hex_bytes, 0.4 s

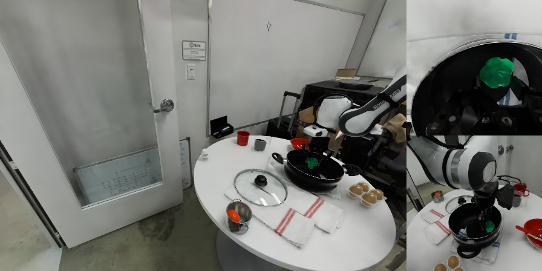R 575 505 695, 1 100 -2, 84 -2 -54, 49. Camera 582, 0 45 89, 100 -1 0

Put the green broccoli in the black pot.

7FE8028B5800800800A34
